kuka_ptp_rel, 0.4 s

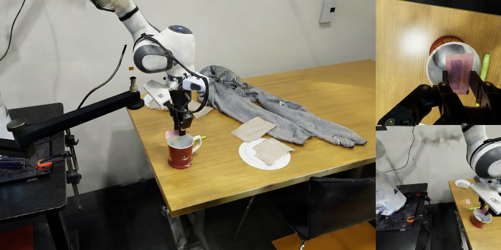R joints -9 30 -2 -119 3 150 -23, 571 -116 137, -1 0 -100, -15 99 0, 34. Camera 281 -1011 779, 28 79 -55, 95 -33 1

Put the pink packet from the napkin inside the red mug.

PTP_REL {A1 -0.21, A2 4.69, A3 0.21, A4 1.41, A5 0.26, A6 3.23, A7 -0.31}
GRIP(0.1)
